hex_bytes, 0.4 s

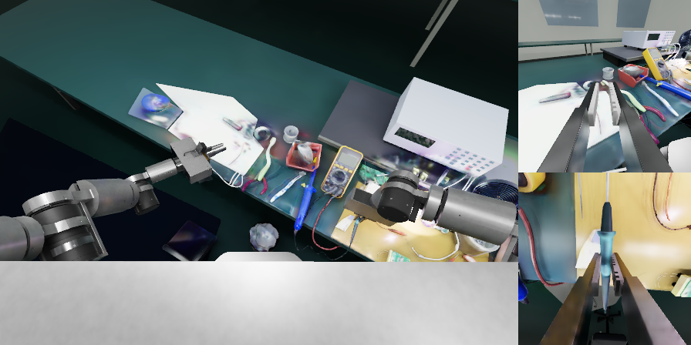R 340 811 252, 0 100 0, 91 0 -42, 11. L -128 712 475, 80 22 55, 57 -1 -82, 12. Base. Camera 869, 0 88 47, 100 0 0

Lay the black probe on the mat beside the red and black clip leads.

7ED8FD8988028007ECFFF800800800800800800DA4800800800
